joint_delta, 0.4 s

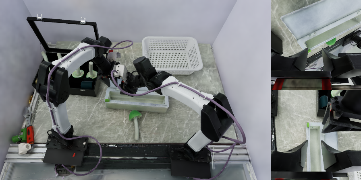R joints 47 92 69 -19 -29 -31, 243 55 184, 9 81 -57, 99 -3 11, 41. L joints -20 108 90 -66 25 -10, 295 113 140, -6 -43 -90, -19 -88 44, 44. Camera -191 -28 939, 50 2 -87, 8 -100 2

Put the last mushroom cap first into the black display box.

R419426480391505528501 L454510558434466605501
